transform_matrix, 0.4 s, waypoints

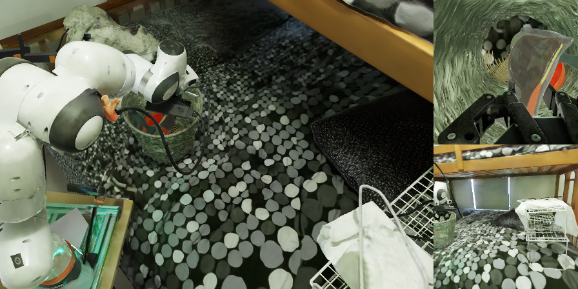R 554 -213 222, 16 15 -98, 5 99 16, 38. Camera -289 -461 1134, 62 6 -78, 9 -100 0
matrix: -0.986 0.049 0.161 0.554 0.074 0.986 0.148 -0.213 -0.152 0.158 -0.976 0.222; gripper: 0.038

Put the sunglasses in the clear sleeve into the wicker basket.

matrix: -0.988 0.052 0.146 0.555 0.071 0.989 0.127 -0.216 -0.137 0.136 -0.981 0.210; gripper: 0.000
